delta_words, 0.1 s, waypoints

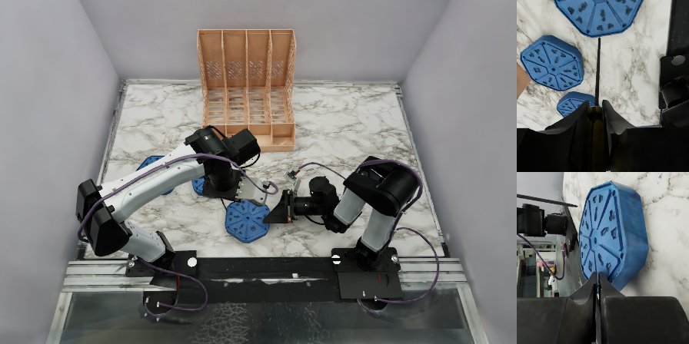R 60 924 346, -95 31 10, 33 89 31, 0. L -86 781 364, 11 99 4, -23 6 -97, 17. Camera 967, 3 88 48, 100 -3 0

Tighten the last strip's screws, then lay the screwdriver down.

R right 1 down 8 near 1 tipnear 1 tipright 2 L right 5 up 2 near 45 tipnear 6 ccw 47 tipright 2 close 17
